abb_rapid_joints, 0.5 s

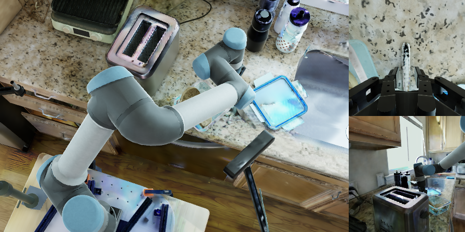R joints -214 -49 82 -119 -98 -83, 630 -299 40, -12 -7 -99, 76 -65 -5, 28. Camera -42 -302 1508, 32 10 -94, 31 -95 0
MoveAbsJ [-213.8,-49.5,82.1,-119.0,-97.6,-83.3], vmax, fine, tool0;
g_MoveTo 28.0;

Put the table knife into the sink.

MoveAbsJ [-213.9,-48.5,82.6,-120.7,-97.5,-83.3], vmax, fine, tool0;
